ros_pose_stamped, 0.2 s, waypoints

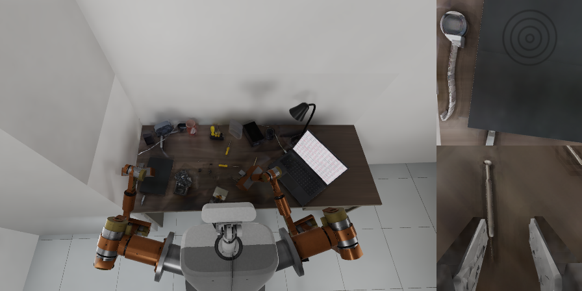R 412 -118 61, 34 35 -87, 74 -67 2, 22. L 432 452 136, 29 1 -96, -2 -100 -1, 84. Camera -98 27 1446, 47 -1 -88, -4 -100 -1
right_pose: {position: {x: 0.4122, y: -0.1183, z: 0.0606}, orientation: {x: -0.884, y: -0.394, z: -0.233, w: 0.094}}
right_gripper: {position: 0.0217}
left_pose: {position: {x: 0.4320, y: 0.4522, z: 0.1359}, orientation: {x: -0.989, y: 0.012, z: -0.146, w: 0.005}}
left_gripper: {position: 0.0837}

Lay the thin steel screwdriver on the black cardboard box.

right_pose: {position: {x: 0.4139, y: -0.1095, z: 0.0585}, orientation: {x: -0.883, y: -0.405, z: -0.221, w: 0.093}}
right_gripper: {position: 0.0215}
left_pose: {position: {x: 0.4330, y: 0.4532, z: 0.1379}, orientation: {x: -0.989, y: 0.012, z: -0.146, w: 0.005}}
